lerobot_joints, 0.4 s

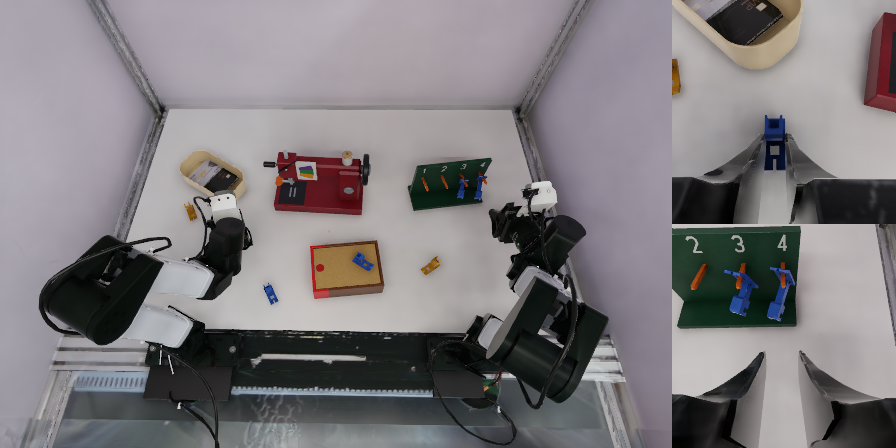R joints -34 68 15 33 -41 -12, 305 -391 116, 96 13 -25, 14 -99 0, 24. L joints -26 82 10 44 -34 -17, 301 253 46, 90 18 -39, 20 -98 0, 14. Camera -147 -22 874, 48 2 -88, 2 -100 -1
{"right_j1.pos": -34.2, "right_j2.pos": 68.1, "right_j3.pos": 15.3, "right_j4.pos": 32.6, "right_j5.pos": -40.6, "right_j6.pos": -12.4, "right_grip.pos": 29, "left_j1.pos": -26.4, "left_j2.pos": 82.3, "left_j3.pos": 10.4, "left_j4.pos": 43.7, "left_j5.pos": -34.0, "left_j6.pos": -16.5, "left_grip.pos": 17}

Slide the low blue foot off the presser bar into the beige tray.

{"right_j1.pos": -34.2, "right_j2.pos": 68.1, "right_j3.pos": 15.3, "right_j4.pos": 32.6, "right_j5.pos": -40.6, "right_j6.pos": -12.4, "right_grip.pos": 29, "left_j1.pos": -24.2, "left_j2.pos": 91.5, "left_j3.pos": 14.0, "left_j4.pos": 50.5, "left_j5.pos": -32.1, "left_j6.pos": -15.0, "left_grip.pos": 0}
